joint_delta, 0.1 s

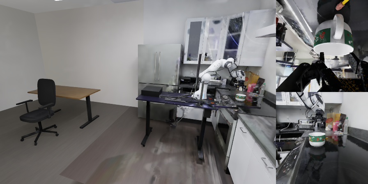R joints 16 39 20 -89 -43 84 147, 535 157 142, -17 -74 -65, 98 -18 -5, 50. Camera -268 -2271 687, -32 91 -27, 94 33 0

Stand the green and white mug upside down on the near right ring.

R525550481564491465532500
